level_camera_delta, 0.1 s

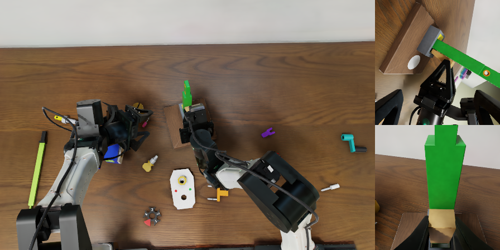R 9 830 381, -27 25 93, 96 1 27, 23. L -115 783 322, 69 54 48, 20 -79 58, 70. Camera 932, 0 93 38, 100 0 0

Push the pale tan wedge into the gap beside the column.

R500502499499501499477 L500500500500500500499
